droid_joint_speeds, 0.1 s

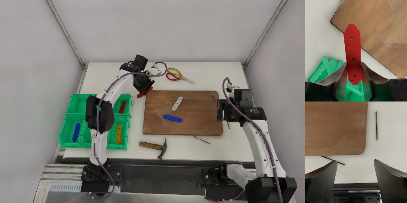R joints 0 62 58 -53 0 0, 250 -307 175, 55 -1 -83, -1 -100 0, 70. L joints -24 120 111 -56 10 24, 429 105 130, 28 -31 -91, -76 -65 -2, 24. Camera -153 13 975, 52 4 -85, 3 -100 -3

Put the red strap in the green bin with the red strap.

[0.00, 0.00, 0.00, 0.00, 0.00, 0.00, 0.20, 0.15, -0.27, -0.34, 0.02, -0.26, -0.50, 1.00]
